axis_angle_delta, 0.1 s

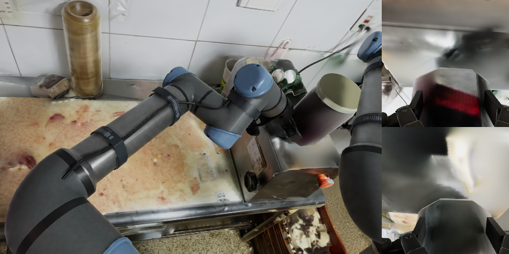R 423 -631 391, -6 60 -80, -100 -10 0, 73. L 409 -513 382, 7 -74 -67, 99 10 -1, 73. Camera 5 1 969, 54 -27 -80, -16 -96 22

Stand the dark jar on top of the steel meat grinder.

right position: -0.1 0.0 0.1; rotation: 0.75 0.66 0.00 0.3; gripper: 7.2
left position: 0.0 -0.4 0.2; rotation: -0.84 -0.54 -0.09 0.4; gripper: 7.2
